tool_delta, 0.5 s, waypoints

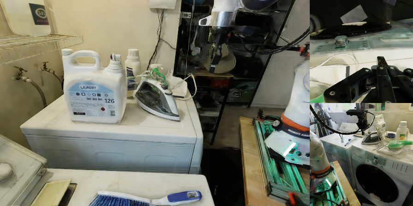R 257 170 644, 2 100 1, -17 1 -99, 0. Camera 485, 2 47 88, 100 -4 0

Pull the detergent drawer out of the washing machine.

R452558616500517486500
